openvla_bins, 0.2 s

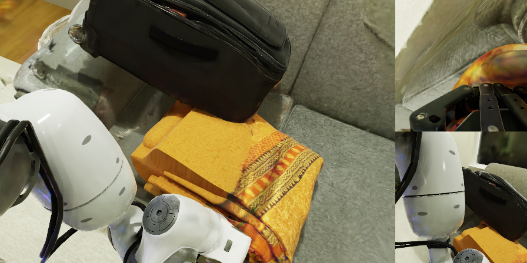R 122 290 716, 54 45 71, -18 -76 62, 0. Camera 840, 0 -52 -85

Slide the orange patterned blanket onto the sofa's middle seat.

128 128 128 127 129 129 0
